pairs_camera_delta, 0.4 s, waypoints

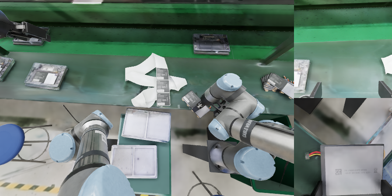R 327 53 765, -2 38 92, -80 55 -24, 88. L -391 -214 434, 6 -15 99, 100 8 -5, 87. Camera 753, -4 -34 -94

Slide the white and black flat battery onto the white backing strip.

R: position x=-8 y=+4 z=-1 rotation rx=+0.3 ry=+0.8 rz=+2.2 | L: grip=+1
